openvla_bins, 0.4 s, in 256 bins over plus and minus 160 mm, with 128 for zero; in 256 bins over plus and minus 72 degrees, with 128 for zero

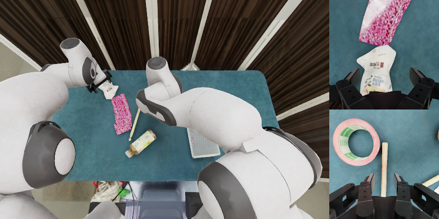R -34 -52 839, -2 36 93, -71 65 -26, 36. L -354 -132 854, -1 35 94, -71 66 -26, 85. Camera 868, 1 -36 -93

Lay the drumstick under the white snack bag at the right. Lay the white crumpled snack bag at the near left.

108 122 165 128 128 130 109 123 117 164 128 129 131 255
